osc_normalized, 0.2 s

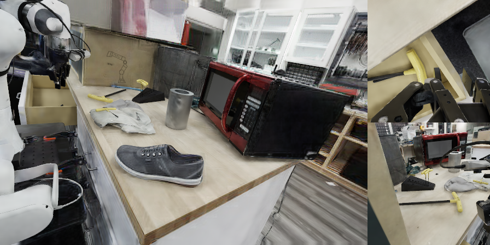R 201 335 51, 0 11 -99, -56 -82 -9, 35. Camera 127 -662 311, 61 70 -37, 78 -59 19

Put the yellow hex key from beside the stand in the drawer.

[0.144, -0.088, 0.037, -0.035, 0.006, -0.099, 0.06]
